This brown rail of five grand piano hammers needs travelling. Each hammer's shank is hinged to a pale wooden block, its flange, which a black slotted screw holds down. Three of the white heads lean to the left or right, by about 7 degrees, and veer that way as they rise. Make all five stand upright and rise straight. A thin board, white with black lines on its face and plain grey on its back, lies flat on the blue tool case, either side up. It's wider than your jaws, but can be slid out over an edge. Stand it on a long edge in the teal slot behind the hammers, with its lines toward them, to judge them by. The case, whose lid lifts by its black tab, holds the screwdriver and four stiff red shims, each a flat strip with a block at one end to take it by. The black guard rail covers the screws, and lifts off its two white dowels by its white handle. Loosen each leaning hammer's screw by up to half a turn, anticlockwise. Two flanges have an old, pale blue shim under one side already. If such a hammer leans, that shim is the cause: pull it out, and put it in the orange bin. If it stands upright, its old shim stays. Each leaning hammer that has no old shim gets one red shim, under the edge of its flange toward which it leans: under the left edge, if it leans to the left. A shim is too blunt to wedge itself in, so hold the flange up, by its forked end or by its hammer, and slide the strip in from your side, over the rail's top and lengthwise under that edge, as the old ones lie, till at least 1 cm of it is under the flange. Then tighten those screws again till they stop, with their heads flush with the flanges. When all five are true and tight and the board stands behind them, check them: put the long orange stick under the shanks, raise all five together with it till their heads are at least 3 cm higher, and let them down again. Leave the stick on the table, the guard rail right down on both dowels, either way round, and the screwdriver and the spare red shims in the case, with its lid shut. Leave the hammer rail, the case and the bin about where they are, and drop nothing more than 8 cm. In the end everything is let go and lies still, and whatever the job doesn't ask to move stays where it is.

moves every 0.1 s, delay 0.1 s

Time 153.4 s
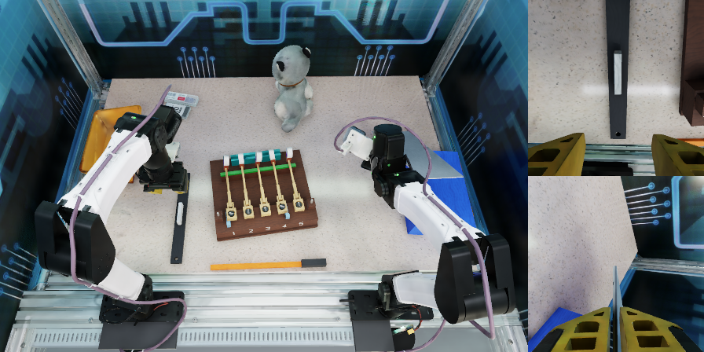C560 R574695395517552584528416546003 L441702357499600499600501502041

R459509497483485510498
R457513498481484510498
R464514498484487508498
R461510499485486509498
R458510499484485510498
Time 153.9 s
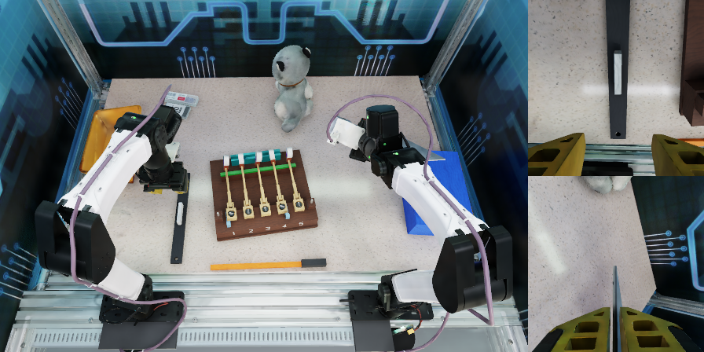C560 R560690397496562578530426560003 L441702357499600499600501502041

R460508501485486509498
R456507501485485510498
R454508500484485510498
R458510500485486508498
R455510499485485509498
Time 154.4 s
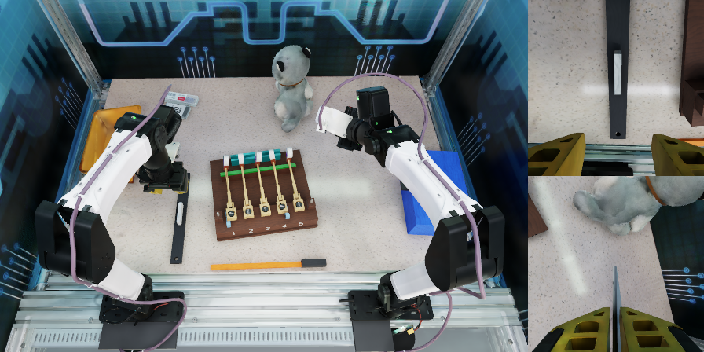C560 R547687401477568569528437572003 L441702357499600499600501502041

R454511498484485510498
R456511498485486509498
R453511497485485509498
R451512496484484510498
R455512496485485509498
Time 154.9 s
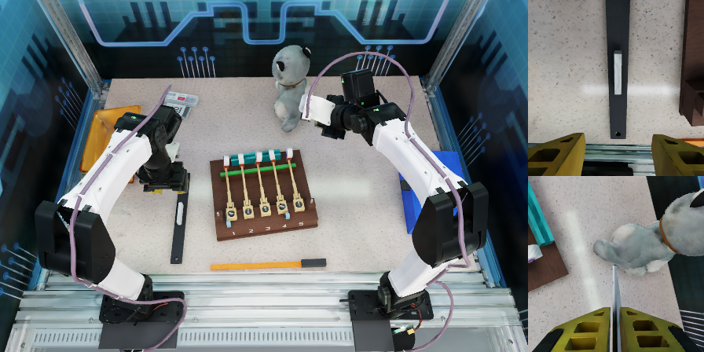C560 R532685404459571557523447582003 L441702357499600499600501502041

R452514495484484510498
R450515492484484510498
R454515492485485509498
R452517489484484510498
R451517488483484510498
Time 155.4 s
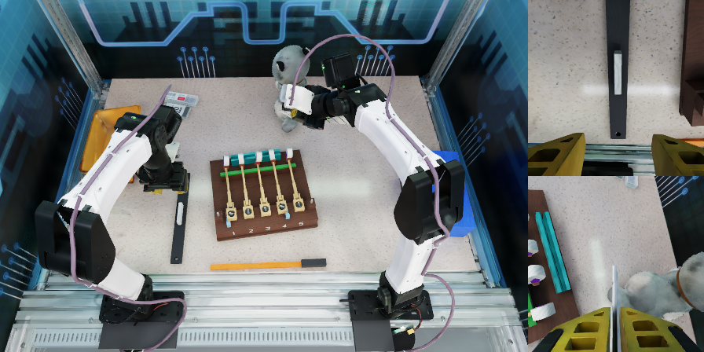C560 R516683407443570543515458589003 L441702357499600499600501502041

R455517489484485509498
R453519485483484510498
R451521482482484511498
R457520483483485509498
R455522480482485510498
